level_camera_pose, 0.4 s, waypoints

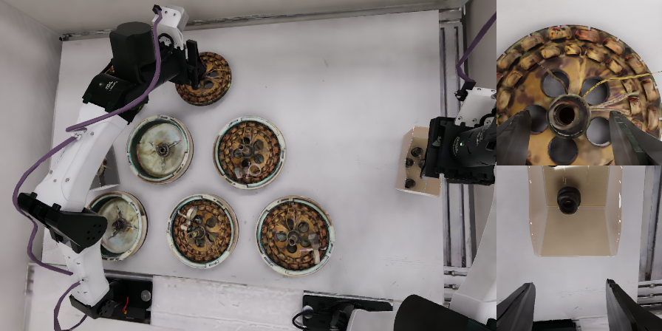R 258 570 32, 0 100 2, 99 1 -17, 45. L -256 602 310, 31 68 67, 92 -5 -38, 49. Camera 698, -19 98 9, 98 19 0
R565643258500600502599501483045 L436650327531568567592495462049

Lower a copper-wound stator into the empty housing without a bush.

R564643258500600502599501483046 L437655329530568567592496462050
